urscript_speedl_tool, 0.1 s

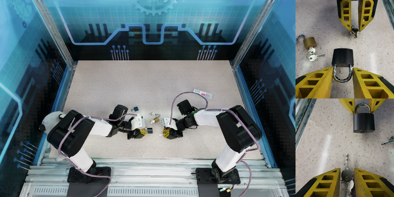R 88 907 371, -71 69 -15, -12 8 99, 16. L -24 896 385, 82 56 6, 11 -5 -99, 26. Camera 938, -1 83 55, 100 1 0

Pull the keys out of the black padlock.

speedl(in_tool([0.008, -0.006, 0.055, 0.00, 0.00, 0.00]), a=5) # right
rq_move(222) # right
speedl(in_tool([-0.059, 0.002, -0.023, 0.00, -0.02, -0.02]), a=5) # left
rq_move(255) # left
